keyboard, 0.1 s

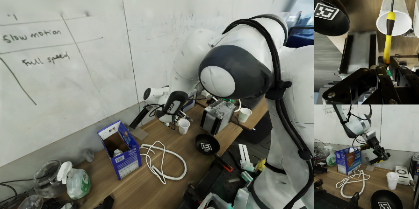R 153 589 658, 62 72 30, -49 6 87, 11. Camera 836, -2 60 80, 100 3 0

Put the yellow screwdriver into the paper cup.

> d5 f2 w5 e1 x11
